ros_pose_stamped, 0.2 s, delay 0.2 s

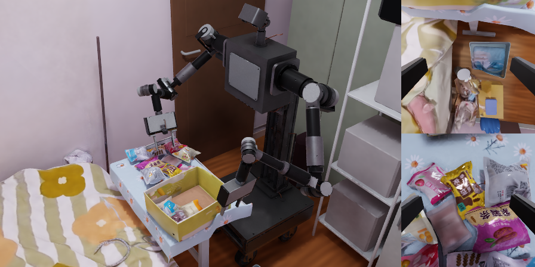R 477 -114 154, 10 48 -87, 99 -14 3, 81. L 494 441 188, 9 -19 -98, -99 -9 -7, 76. Camera 1212 1303 1316, -46 -69 -56, -83 56 0
right_pose: {position: {x: 0.4773, y: -0.1144, z: 0.1542}, orientation: {x: -0.727, y: -0.638, z: -0.201, w: 0.154}}
right_gripper: {position: 0.0807}
left_pose: {position: {x: 0.4944, y: 0.4414, z: 0.1884}, orientation: {x: 0.733, y: -0.672, z: 0.097, w: 0.040}}
left_gripper: {position: 0.0760}

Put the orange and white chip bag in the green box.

right_pose: {position: {x: 0.4578, y: -0.2329, z: 0.1365}, orientation: {x: -0.743, y: -0.633, z: -0.168, w: 0.136}}
left_pose: {position: {x: 0.4947, y: 0.4371, z: 0.1877}, orientation: {x: 0.733, y: -0.672, z: 0.099, w: 0.042}}
left_gripper: {position: 0.0756}
